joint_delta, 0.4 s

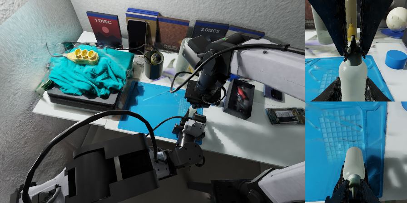R joints 27 100 75 -66 1 45, 276 -170 86, 0 -2 -100, -32 -95 2, 13. L joints -76 144 70 69 -56 -3, 266 -166 41, 94 -34 -6, -34 -94 -1, 26. Camera 48 -1 549, 47 -3 -88, -4 -100 2

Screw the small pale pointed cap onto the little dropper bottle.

R495504493496493872487 L500500500499500498494
